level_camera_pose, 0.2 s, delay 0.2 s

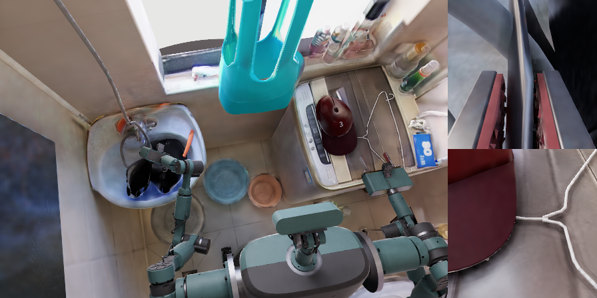R 573 1180 259, -17 35 92, 98 4 17, 86. L -325 1343 316, -58 73 36, 73 66 -18, 9. Camera 2127, 0 97 24, 100 0 0
R643795315483535592598504517086 L419836329442573536573566482009

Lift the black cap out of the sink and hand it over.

L419829326444575535571565473000
